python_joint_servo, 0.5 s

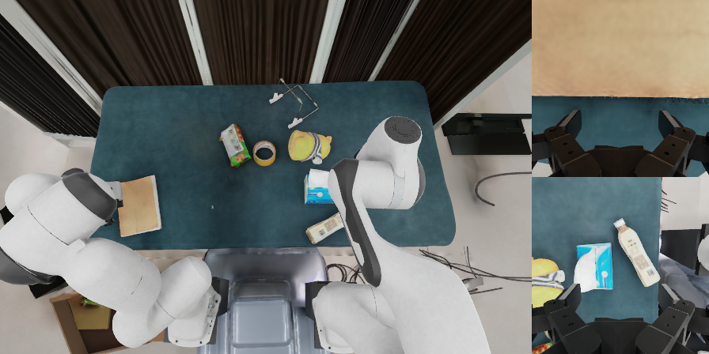R joints 0 -41 0 -153 1 112 45, 327 -248 314, -1 0 -100, -100 1 1, 85. L joints 42 19 8 -147 21 169 57, 296 601 21, -4 13 -99, -95 -30 0, 85. Camera 31 -1 1169, 34 2 -94, 4 -100 0
right.servo_j([-0.006, -0.714, 0.006, -2.678, 0.011, 1.957, 0.791])
right.gripper.move(0.085)
left.servo_j([0.735, 0.327, 0.140, -2.558, 0.369, 2.949, 0.989])
left.gripper.move(0.085)

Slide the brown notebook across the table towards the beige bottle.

left.servo_j([0.734, 0.350, 0.142, -2.544, 0.373, 2.958, 0.991])
